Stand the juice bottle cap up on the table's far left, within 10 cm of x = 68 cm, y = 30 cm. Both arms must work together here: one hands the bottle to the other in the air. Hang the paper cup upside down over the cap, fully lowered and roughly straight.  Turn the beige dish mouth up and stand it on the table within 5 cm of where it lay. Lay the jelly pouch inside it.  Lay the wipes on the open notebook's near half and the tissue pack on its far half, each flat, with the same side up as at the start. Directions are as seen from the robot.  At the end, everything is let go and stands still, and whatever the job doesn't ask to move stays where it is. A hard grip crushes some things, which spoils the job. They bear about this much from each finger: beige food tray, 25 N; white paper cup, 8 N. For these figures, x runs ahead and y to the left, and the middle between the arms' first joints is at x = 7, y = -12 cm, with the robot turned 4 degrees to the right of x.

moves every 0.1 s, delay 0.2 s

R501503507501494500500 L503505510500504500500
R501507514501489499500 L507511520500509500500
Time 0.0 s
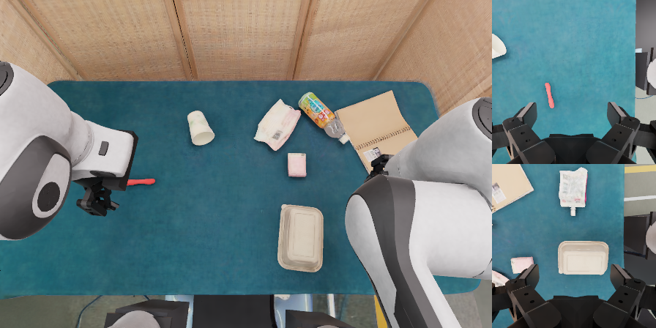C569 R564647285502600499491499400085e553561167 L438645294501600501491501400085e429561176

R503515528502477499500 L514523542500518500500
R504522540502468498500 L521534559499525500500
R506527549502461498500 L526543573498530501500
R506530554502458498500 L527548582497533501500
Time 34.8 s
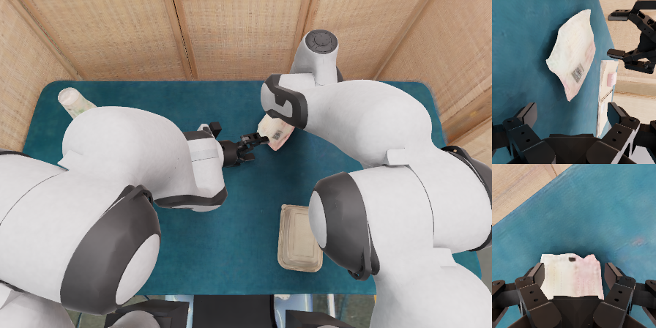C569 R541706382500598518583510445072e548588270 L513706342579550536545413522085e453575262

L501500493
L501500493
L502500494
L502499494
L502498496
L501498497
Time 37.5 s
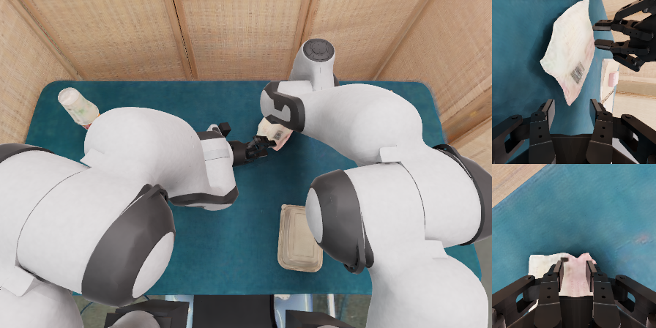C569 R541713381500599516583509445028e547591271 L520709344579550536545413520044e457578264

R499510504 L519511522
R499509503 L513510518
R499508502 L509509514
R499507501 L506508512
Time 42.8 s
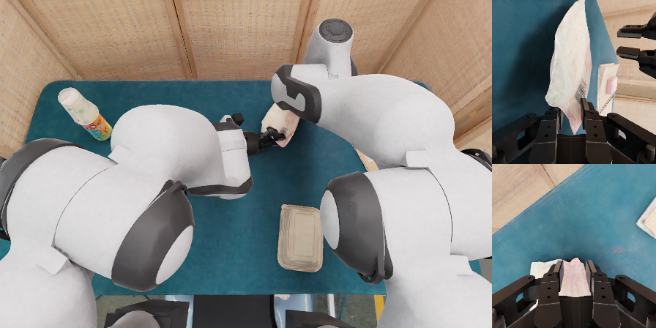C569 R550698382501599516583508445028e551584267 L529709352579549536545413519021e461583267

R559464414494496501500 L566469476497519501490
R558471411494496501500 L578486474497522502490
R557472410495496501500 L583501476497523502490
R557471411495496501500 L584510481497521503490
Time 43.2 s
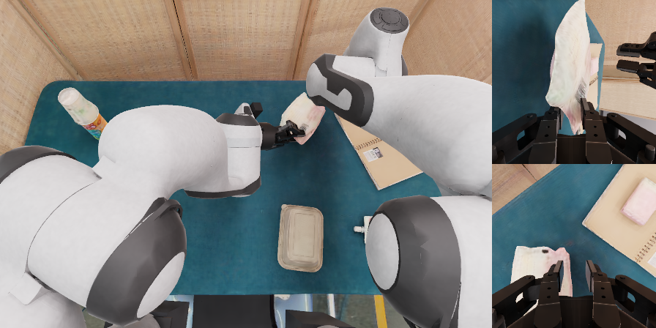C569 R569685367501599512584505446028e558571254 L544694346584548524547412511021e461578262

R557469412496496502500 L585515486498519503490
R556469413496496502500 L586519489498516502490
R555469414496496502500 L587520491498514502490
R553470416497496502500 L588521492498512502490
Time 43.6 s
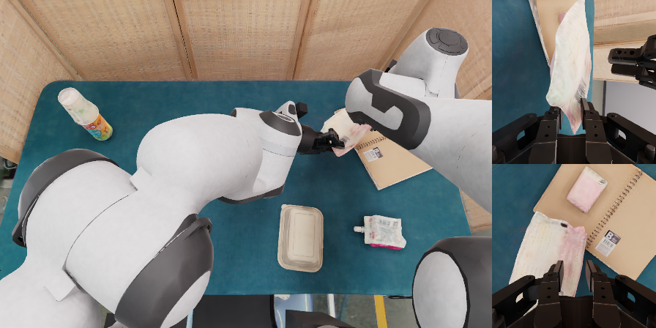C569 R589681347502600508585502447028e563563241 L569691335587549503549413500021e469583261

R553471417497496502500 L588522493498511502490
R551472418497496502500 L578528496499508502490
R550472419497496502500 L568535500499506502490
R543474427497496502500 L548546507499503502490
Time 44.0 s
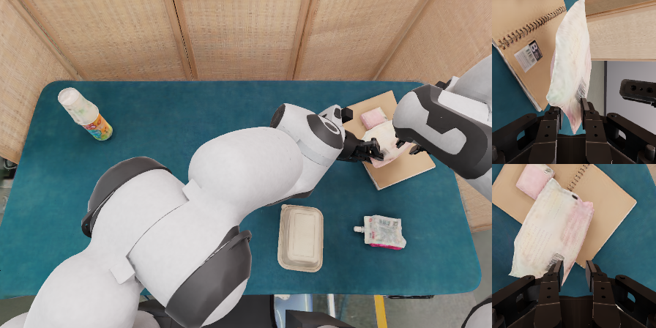C569 R609675328502600504585500447028e566558229 L595691327587549489548413493021e480594262

R536476434498496503500 L531553512
R523480448499496503500 L516552516
R513484459499496503500 L507546518
R501488472499496503500 L503533517
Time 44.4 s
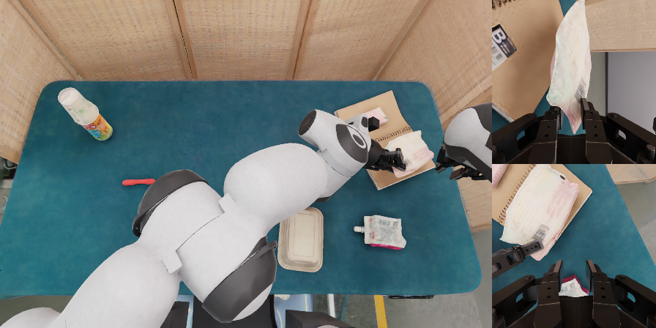C569 R627670310503600501585498448028e567555220 L610699324586549484548413490021e488607263

R493490480500497503500 L501522515
R489491485500497502500 L500514513
R489492486500497502500 L499512511
R489491487500497502500 L498512510
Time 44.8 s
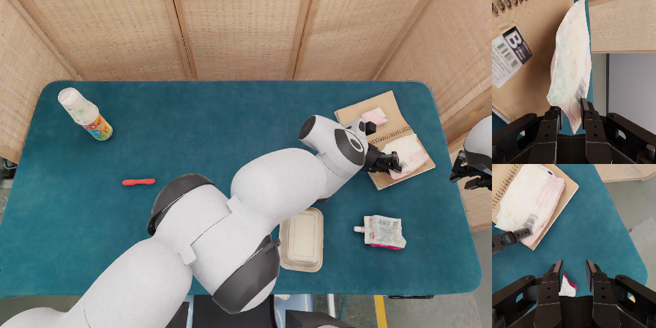C569 R631669304502600500586498449028e567555217 L612706325586549484548413491021e490614264

R489491487501497503500 L498514510
R490490489501498502500 L498513508
R493491492 L498510507
R496494496 L499505504
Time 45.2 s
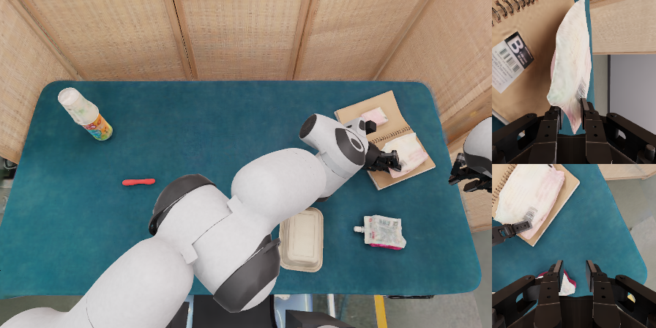C569 R630669302501600499587498450028e567554216 L612707326585550485549413491021e490616264

R498497499 L500500502
hold
R501503502 L500498499
R502503503 L500499498
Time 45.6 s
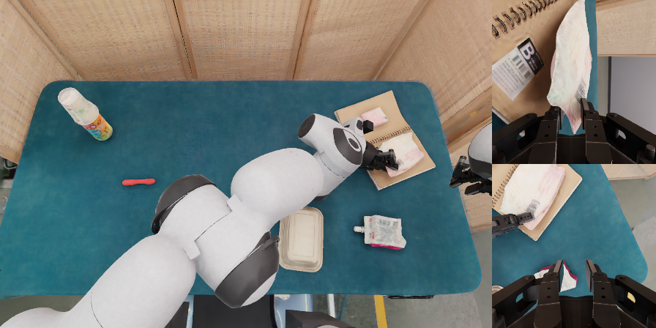C569 R628666300500600500587500451028e566554212 L612709328585550485550414492021e490618265

R502503503
R503502503
R503502503
R503502503
R503501503
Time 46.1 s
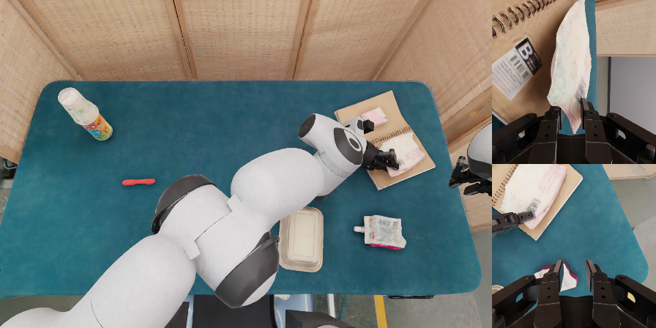C569 R628666300500600500587500451028e566554212 L612709328585550485549413492021e490619265

R503500504
R502499504
R502499503
R501499502
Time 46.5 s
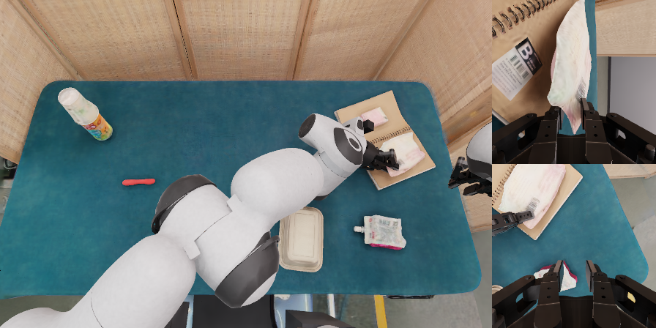C569 R628667300500600500587500451028e566554212 L612709328585550485549413492021e490619265

hold
hold
hold
hold
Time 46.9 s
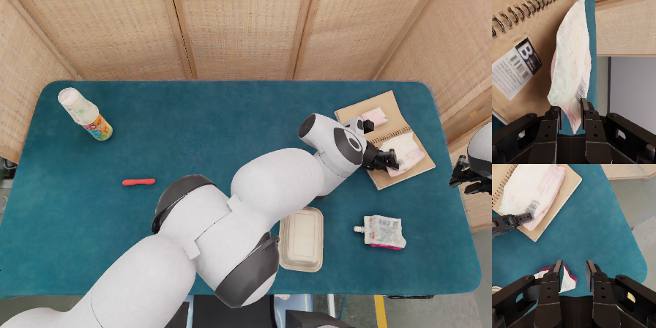C569 R629667301501600500587499451028e566554213 L612709328585550485549413492020e490619265

L499500499500501500520
L498499499500501500520
L498499499500501500520
L498499499500501500513
L490497501
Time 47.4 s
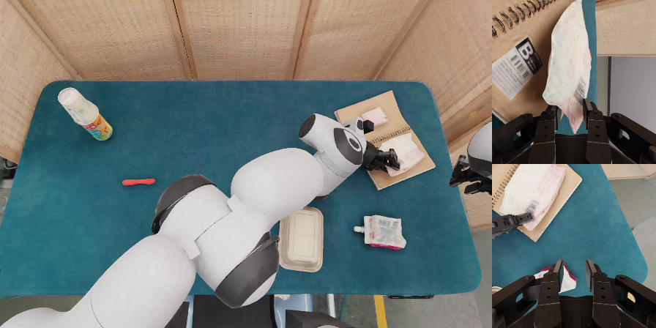C569 R629667301500600500587500451028e566554213 L612709328585550485549413492032e490618265

L482494503
L467489504500501501500
L455484505
L446476489501500507500
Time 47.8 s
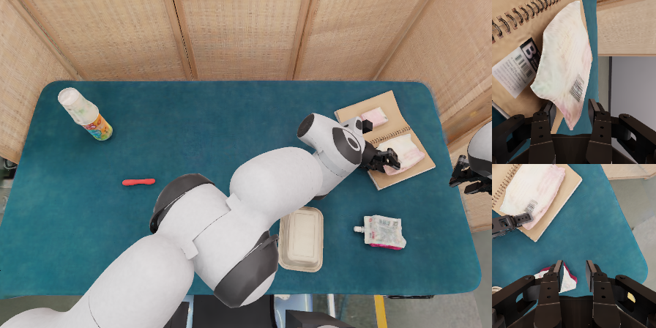C569 R629667301500600500587500451028e566554213 L610709328585551485550414491040e489616266

L441469472501500513500
L439463452502500521500
L437460440503499527500
L434462433504497530500
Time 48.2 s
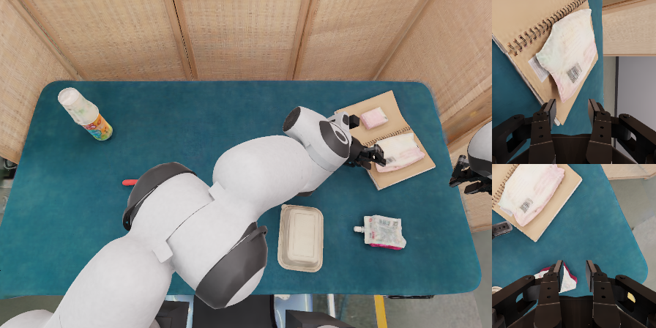C569 R629667301500600500587500451028e566554213 L597704328581557486556418490040e484603264

L432464431504496531500
L429472430504496532500
L428478432504495532500
L428485434504494531500
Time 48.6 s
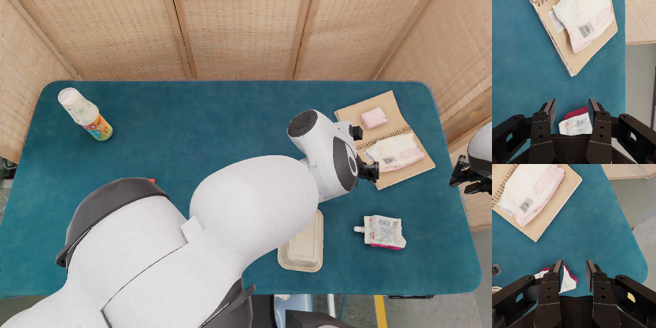C569 R629667301500600500587500451028e566554213 L581694310561579489577438486040e479580249

L430490435504494530500
L434495437505494528500
L437498439505494527500
L445500446503495523500
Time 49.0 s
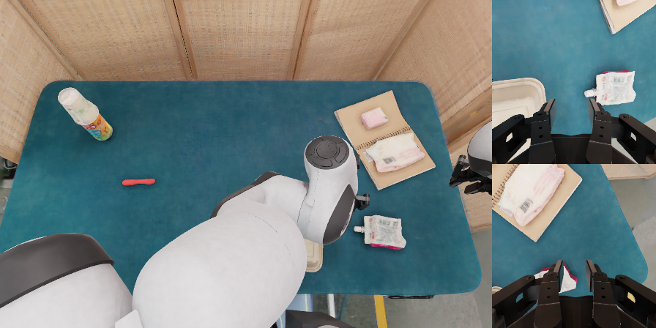C569 R629667301500600500587500451028e566554213 L561690290531595494594468485040e470566232

L452500453502495520500
L465498467501496515500
L475496478501496512500
L486495490501496507500
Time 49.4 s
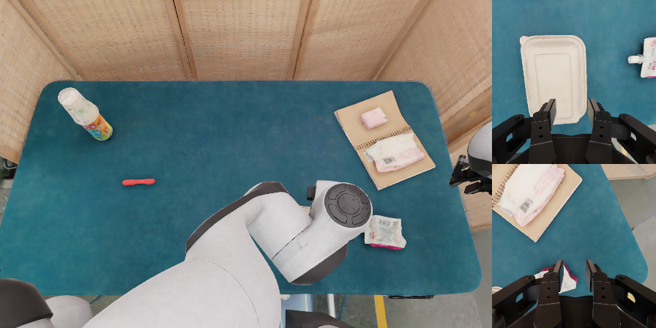C569 R629667301500600500587500451028e566554213 L546692273508600499599492486040e462560224

L494495498501497504500
L499495502500497502500
L500495503500497502500
L501495503500497502500
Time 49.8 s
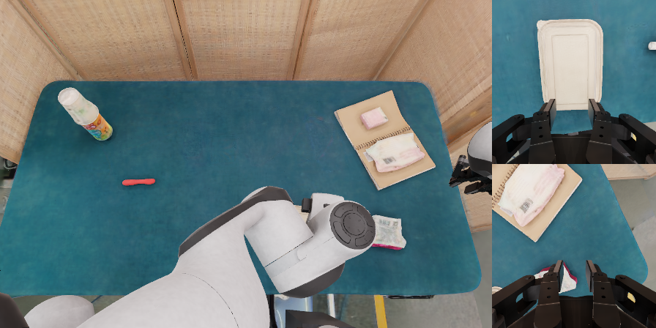C569 R629667301500600500587500451028e566554213 L540692269501600500599499487040e459558222

L502495503
L504495502
L505495502
L504497502
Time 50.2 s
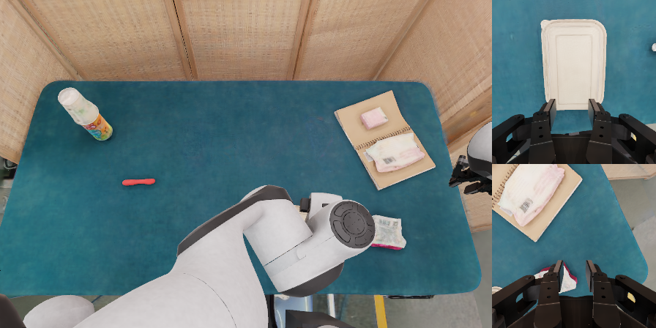C569 R629667301500600500587500451028e566554213 L540691269500600500599500489040e459558222

L503499502
L501501502
L500502501
L500503501
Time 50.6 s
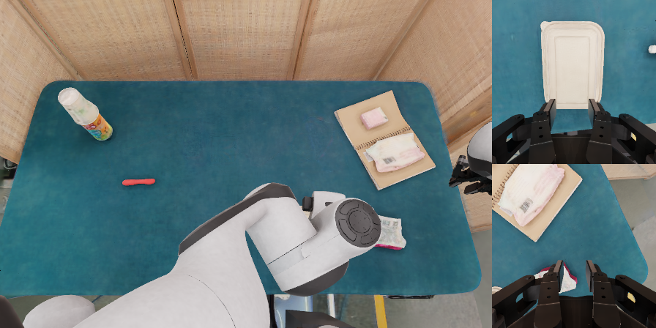C569 R629667301500600500587500451028e566554213 L541690269500600500599501490040e459558222

L500503501
L500503501
L500503501
L500502501
L501502501
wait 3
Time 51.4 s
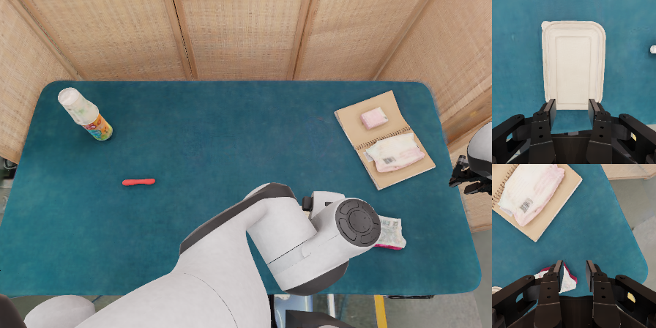C569 R629667301500600500587500451028e566554213 L540690269499600500599501490040e459558222

hold
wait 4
L502505503500500501540
L504510507500500503540
L509522515501500507540
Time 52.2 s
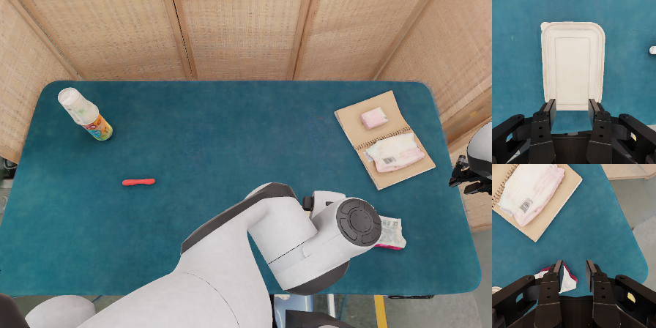C569 R629667301500600500587500451028e566554213 L541691269499600500599501490042e460559222

L513532522501500511533
L511537521501500510524
L508539518501500509515
L504532511500500506507
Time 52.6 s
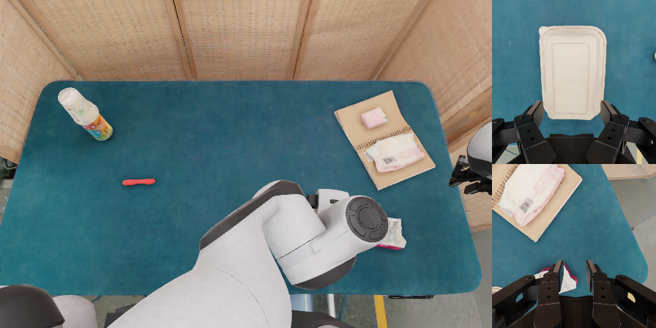C569 R629667301500600500587500451028e566554213 L543695273494600501599506490074e466562223

L501524506499500504500
L501512502
L502504501
L502499500
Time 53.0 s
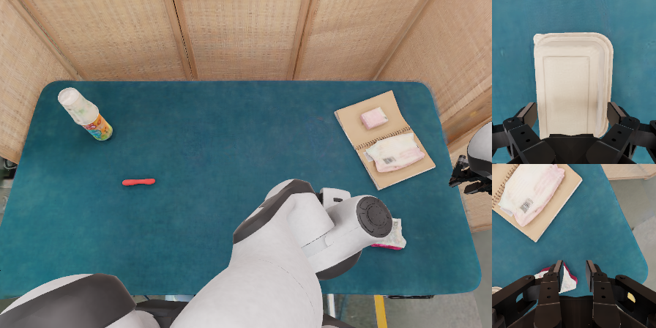C569 R629667301500600500587500451028e566554213 L543705276487599502599513490085e476567225

L502498499
L501498498
L500499498
L500499498
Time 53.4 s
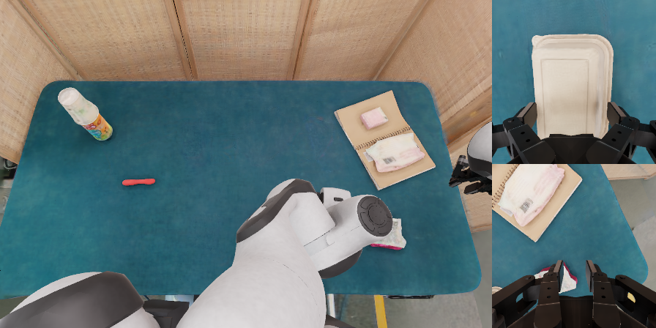C569 R629667301500600500587500451028e566554213 L544706277487599502599513490085e477568225

L500499498
L500499498
L500498498
L500498498
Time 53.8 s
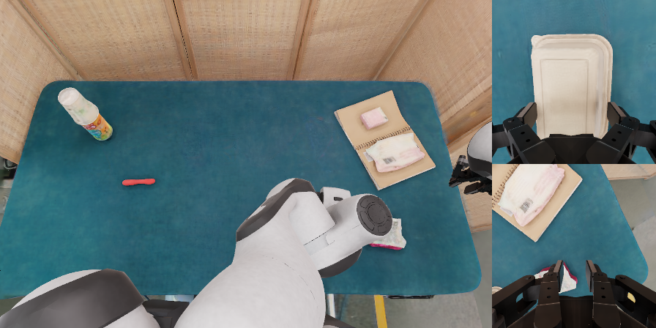C569 R629667301500600500587500451028e566554213 L544706277487599502599513490085e477568226

L499498498
L499499499
L499499499
L496499499
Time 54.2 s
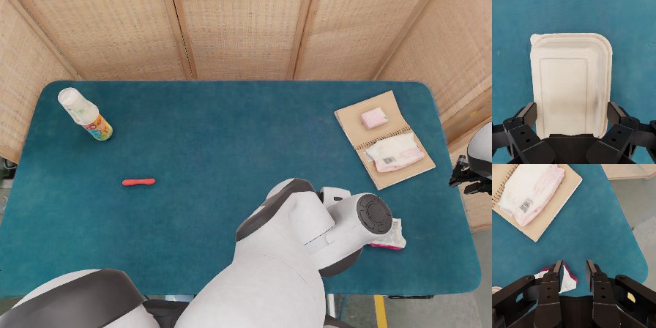C569 R629667301500600500587500451028e566554213 L544706277487599501599513490085e477568226

L494499499
L491499500500500498500
L489500500
L488500500500500496500
L488501500500500494500
L490502500501501492500
L490502499501501491500
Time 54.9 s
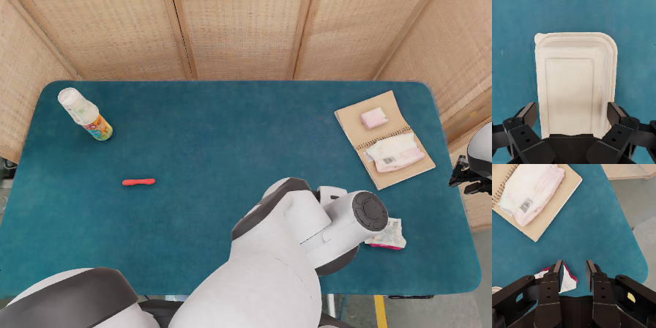C569 R628667301500600500587500451028e566554213 L542706277487599500599512490085e476568226

L491503499501500491500
L491503498501500491500
L492504499501500491500
L492504499501500492500
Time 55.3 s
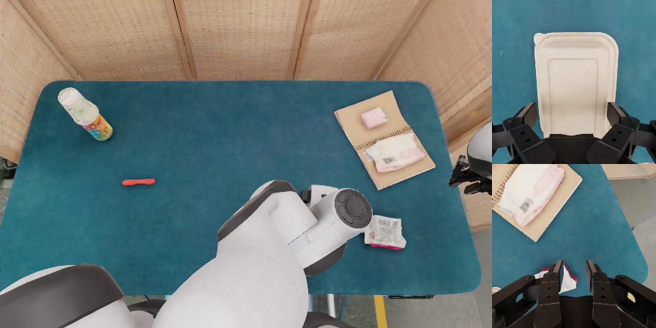C569 R628667301500600500587500451028e566554213 L540707277494600499599506490085e474566227

L493506499501500493500
L495507500502500494500
L496508500502500495500
L497508500502500496500
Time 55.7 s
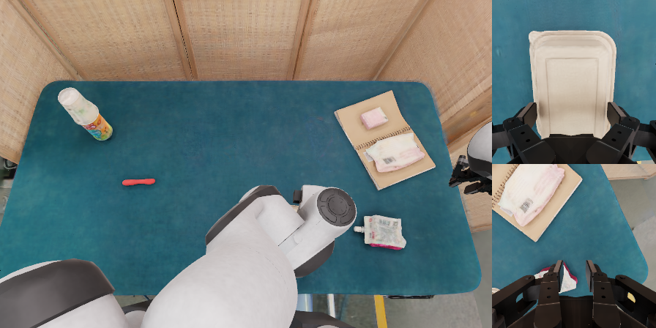C569 R628667301500600500587500451028e566554213 L539708277499600498599500490085e472566228

L498507500502500497500
L498507500502500497500
L498506500503500498500
L498506500503500498500
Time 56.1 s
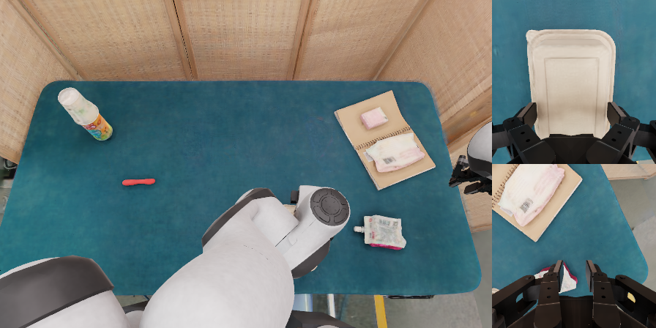C569 R628667301500600500587500451028e566554213 L538709277501600497599498490085e472566228

L498506500503500498500
L498506500503500498500
L498506500
L498506500
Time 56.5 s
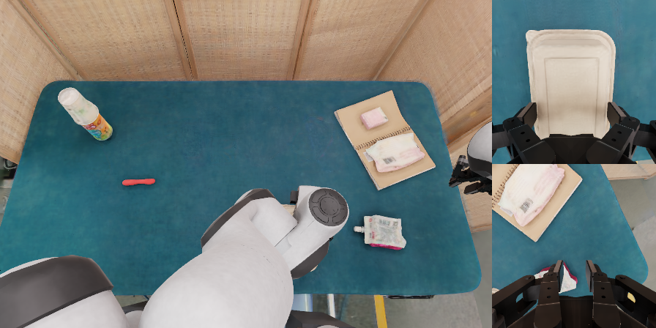C569 R628667301500600500587500451028e566554213 L538709277502600498599498490085e472566228

L498506500
L498506500
L498506500
L498506500
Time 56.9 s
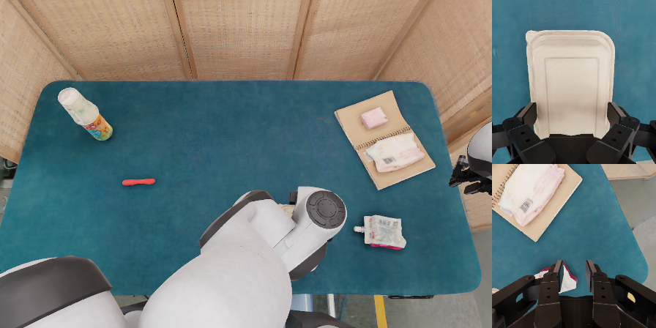C569 R628667301500600500587500451028e566554213 L538709277503600499599497490085e471565228

L498506500
R500500500500500500512 L498499500
R500500500500500500512 L498493500
R493500503501499504509 L497476502
R486500506502498507500 L497459503
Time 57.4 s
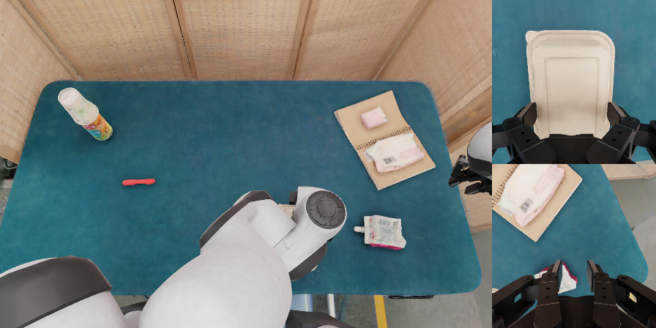C569 R628667301500600500587500451035e566554213 L538709277503600499599497490085e471565228

R469499513504496515500 L489449519500500494500
R455499518506493521500 L481445532499499490500
R443498523508491527500 L472451546498500486500
R437496528509490530500 L465459553497500483500
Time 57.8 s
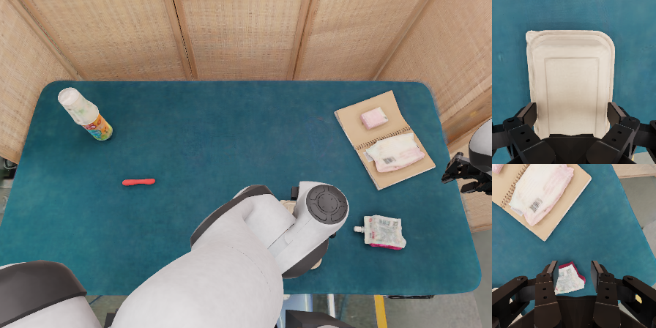C569 R624667303493600504587508451040e566554213 L539701280507600500599493489085e466563227

R436495531509489531500 L464465556497500479500
R437495534509489531500 L467469555497500476500
R438497535510489532500 L473472550497501472500
R439499536510489532500 L478474545497501468500
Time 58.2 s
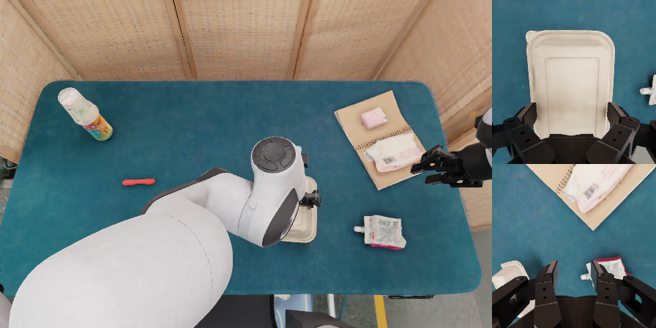C569 R604666309463592511583538459040e566554214 L530690297526597498596474491085e456559229

R439500537510489532500 L485476540497502466500
R440500538511489532500 L490476539497502464500
R439500538511489532500 L493477538497502463500
R439500538512489532500 L494481539498501463500
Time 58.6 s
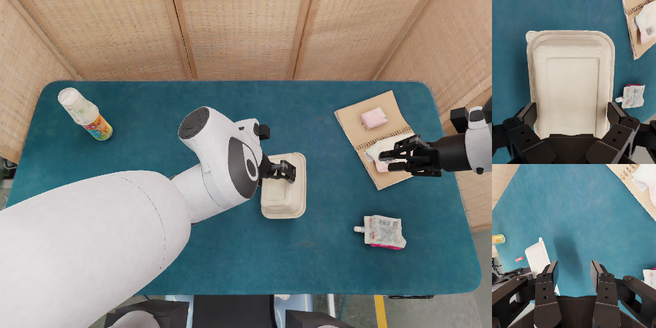C569 R583664316434574516568567470040e567556222 L521685310555583496583445494085e450558233

R440500538512489532500 L494485539498501464500
R440500539512489532500 L494489539498501465500
R445501537512490530500 L495492537498501467500
R449501536512491529500 L495494536498501468500
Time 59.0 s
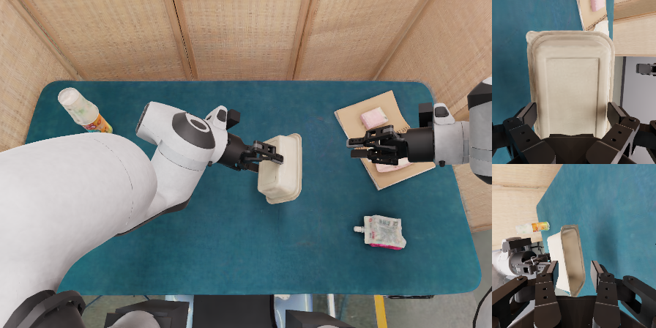C569 R563663324413547515544588482040e570560233 L517678319582557494556418497085e448560240

R458501532511492526500 L496496532498501473500
R466501528510493523500 L497497528499502476500
R477501524509495518500 L499498522499502482500
R485500520507496514500 L501498517499502486500
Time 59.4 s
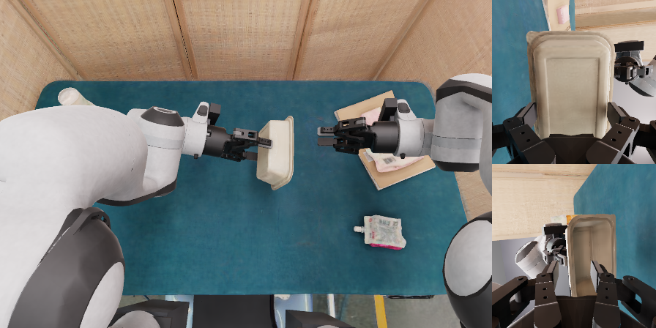C569 R545663331403520511520598492040e572567246 L514676327596528494528404499085e449566252

R494500516506498509500 L502498512500502492500
R499499512505499506500 L503497508500502495500
R503498510504499504500 L503497505500502497500
R503498508504499503500 L503496504500502497500
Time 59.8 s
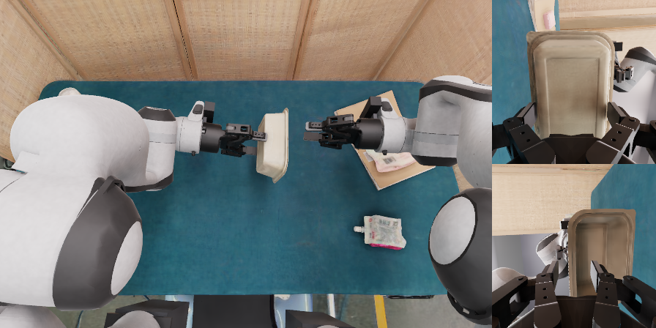C569 R539663335401509509508600496040e573572252 L514676331598517494517401499085e449571260

R503499508504499503500 L502497503500502497500
R502500507504499503500 L501497503500502498500
R502501506503499503500 L501499503
R501502505 L500501502
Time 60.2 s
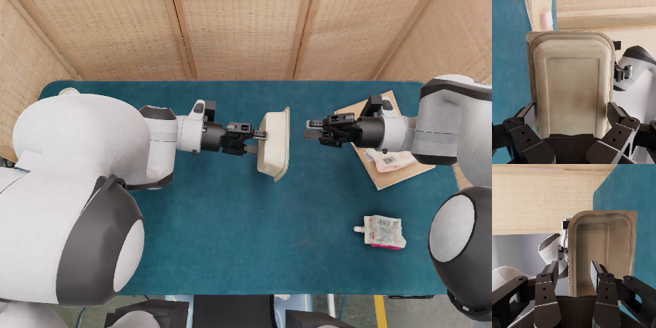C569 R540662335401507508507600497040e573572253 L514675331599515494515401499085e449572260

R501502503
hold
hold
hold
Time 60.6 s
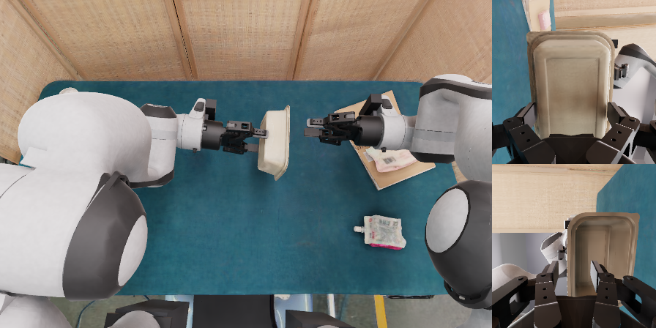C569 R540663337400505508505600500040e574574255 L514675332599514493514401499085e450573261

R500498499
R500499499
R500499498
R500499498
R500499498
R500499498
R499499498
R491500500
R483501501499500501500
R466503504499499502500
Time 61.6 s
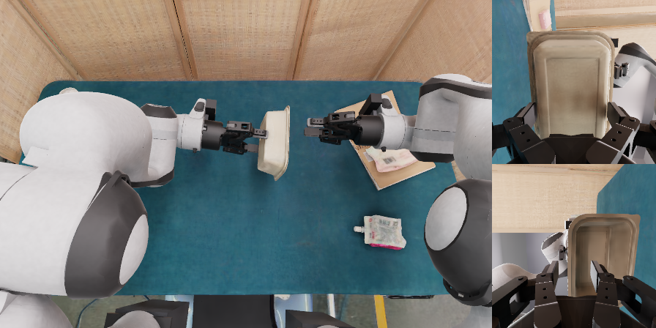C569 R540663337400504508504600500040e574575256 L514676332599514492514401499085e450573262

R451506506499499503500 L500498499
R445508506 L501498499
R446511506 L501498499
R458511504 L501498499
